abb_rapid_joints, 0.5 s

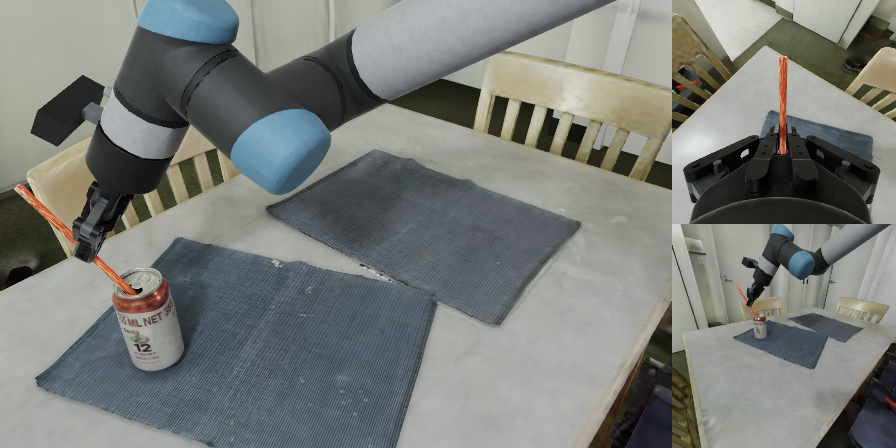R joints -174 -60 93 -151 -75 -26, 714 277 186, 42 30 -86, 59 -81 1, 8. Camera 174 501 556, 54 -64 -55, -76 -65 0
MoveAbsJ [-173.7,-60.1,93.2,-150.9,-75.3,-25.9], vmax, fine, tool0;
g_MoveTo 7.8;

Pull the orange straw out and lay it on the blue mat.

MoveAbsJ [-172.3,-59.7,83.4,-141.4,-75.7,-24.6], vmax, fine, tool0;
g_MoveTo 0.0;
